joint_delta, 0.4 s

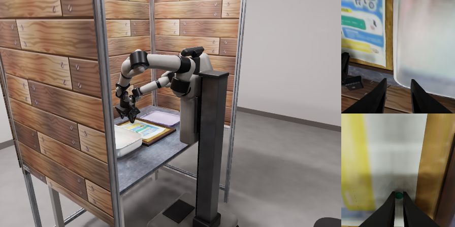R joints -60 0 -73 -52 -4 40 -62, 569 0 28, 0 -1 -100, 100 4 0, 9. L joints -103 64 -113 -107 -46 -26 -21, 406 214 174, 34 -16 -93, -7 98 -19, 29. Torso joints 579. Base. Camera -768 1194 739, 59 -73 -34, -78 -63 0

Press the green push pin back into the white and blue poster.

R491507498487508501499515 L500500500500500500500501 B500500500
